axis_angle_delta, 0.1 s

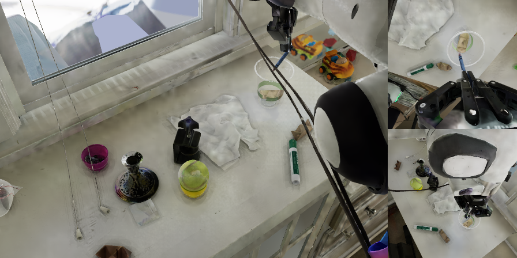R 604 -123 191, -17 -15 -97, 62 -79 1, 7. Camera -6 360 744, 62 -26 -74, -39 -92 0

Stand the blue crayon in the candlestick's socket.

position: -0.3 0.2 0.3; rotation: 0.15 0.81 0.56 1.4; gripper: 0.0
